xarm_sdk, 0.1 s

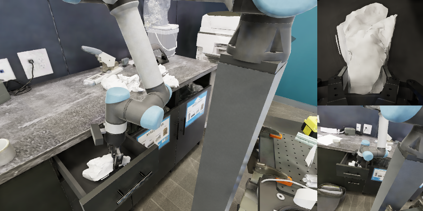R 325 297 -119, 6 17 -98, 94 -34 0, 51. Camera -123 526 422, 57 -63 -52, -74 -67 0
arm.set_servo_cartesian([325.2, 297.5, -119.4, -179.8, -10.5, 70.0])
arm.set_gripper_position(508)

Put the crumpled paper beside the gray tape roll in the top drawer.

arm.set_servo_cartesian([325.1, 297.3, -119.3, -179.8, -10.5, 70.0])
arm.set_gripper_position(176)
